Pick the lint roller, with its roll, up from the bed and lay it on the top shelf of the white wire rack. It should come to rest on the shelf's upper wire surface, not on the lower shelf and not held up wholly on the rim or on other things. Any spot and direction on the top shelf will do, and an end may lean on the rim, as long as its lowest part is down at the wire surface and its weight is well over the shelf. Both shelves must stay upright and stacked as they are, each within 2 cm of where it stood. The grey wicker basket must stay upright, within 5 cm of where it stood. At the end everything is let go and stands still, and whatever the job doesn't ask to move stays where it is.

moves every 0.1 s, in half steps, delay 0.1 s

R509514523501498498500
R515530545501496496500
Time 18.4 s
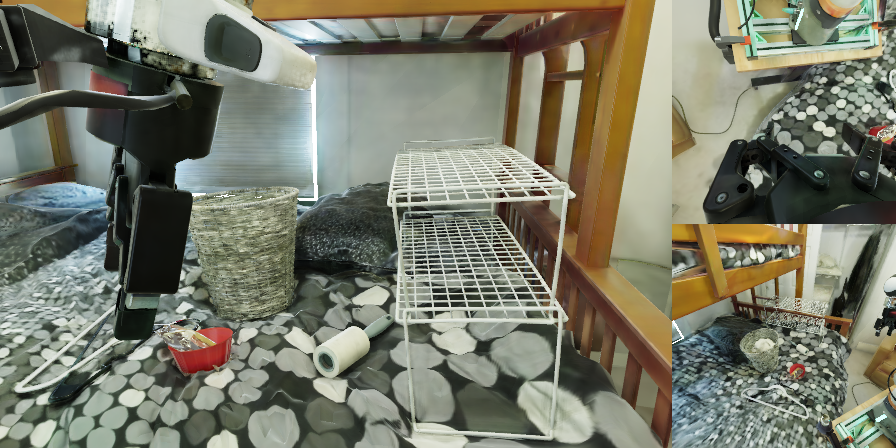C517 R463539324472596499452487587088e368449299

R523544570502496492500
R525554587504494491500
R528556592504496491500
R520540567504498493500
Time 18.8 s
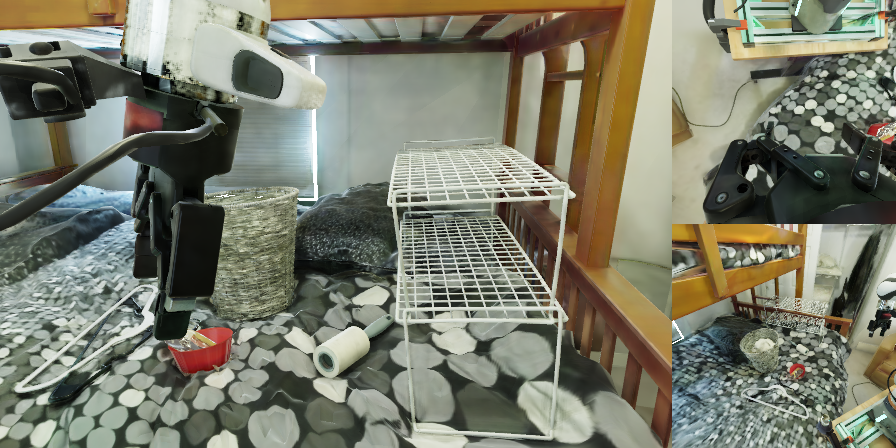C517 R466544332475597499448488585088e371448300

R520538567504498493500
R523538570504498491500
R524544583505496489500
R517536569504498491500
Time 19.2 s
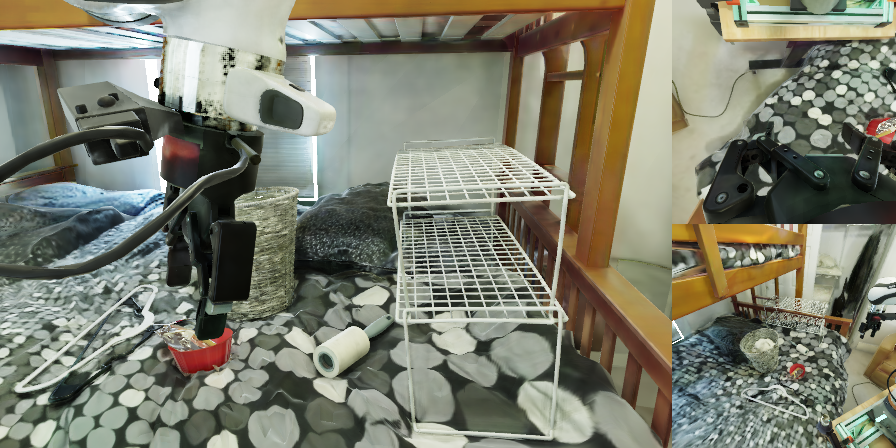C517 R469550340478598499445489583088e375447302

R518538573504496491500
R522540576507496489500
R526544585508494486500
R517536569505496489500
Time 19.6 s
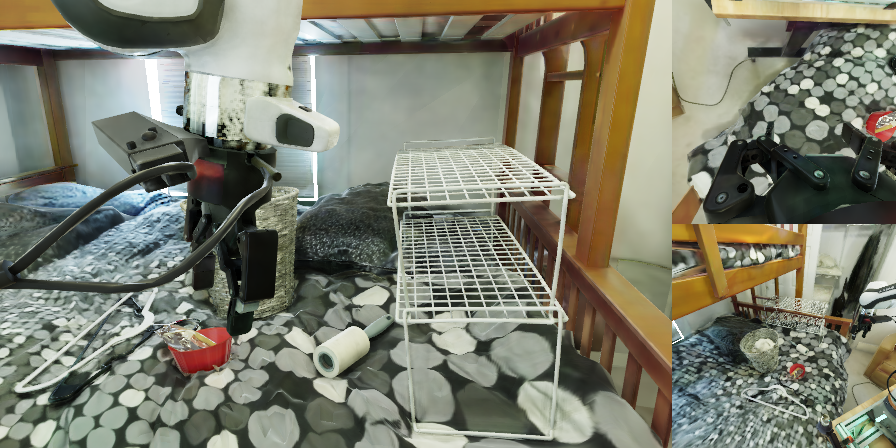C517 R472555350483599500442490581088e380446305

R517538570505496489500
R520538575507496489500
R524542585508494486500
R517534569507496489500
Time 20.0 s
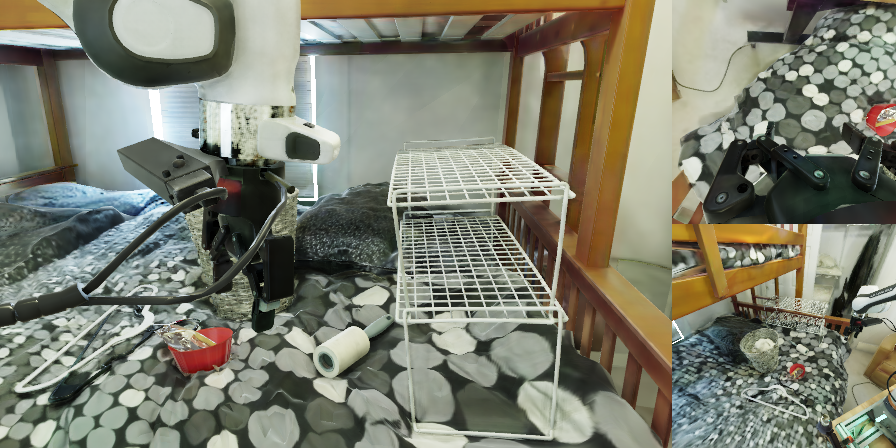C517 R475561362490600502437493577088e385445310

R517536570505496489500
R520538575507494487500
R526540585508494486500
R519534571507496489500
